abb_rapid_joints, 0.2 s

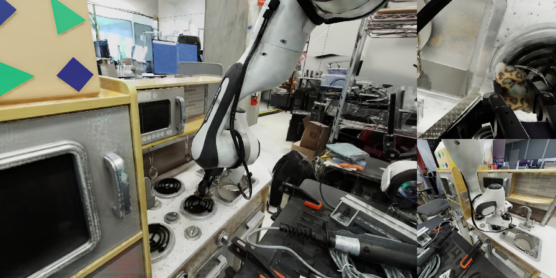R joints -7 59 3 -108 21 183 -46, 629 -75 41, 27 0 -96, -31 95 -9, 32. Camera 215 401 495, 61 -71 -36, -75 -66 5
MoveAbsJ [-7.2,58.9,2.9,-107.8,20.8,183.1,-45.8], vmax, fine, tool0;
g_MoveTo 32.4;

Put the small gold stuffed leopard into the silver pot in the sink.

MoveAbsJ [-7.1,58.5,2.7,-108.2,20.8,183.1,-45.6], vmax, fine, tool0;
g_MoveTo 0.1;
